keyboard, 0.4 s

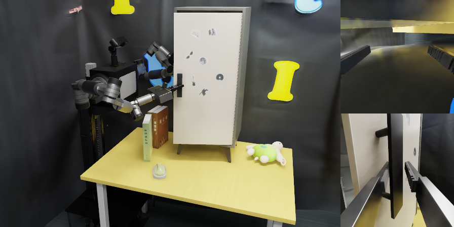R 59 451 1701, 87 -23 44, 45 1 -89, 23. L 129 482 2177, 74 62 -25, -57 78 24, 92. Camera 974, 0 34 94, 100 0 0

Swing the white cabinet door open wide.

R> d2 s21 q1 j1 x2
